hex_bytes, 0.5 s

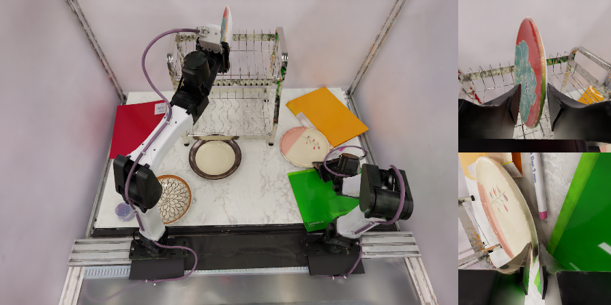R 356 952 515, -2 63 78, 28 75 -60, 11. L -33 513 695, 28 -16 95, 96 2 -28, 38. Camera 970, -1 85 52, 100 1 0

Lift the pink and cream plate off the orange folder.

7BF66456E849750761FFF8237E562581D81A8208B2
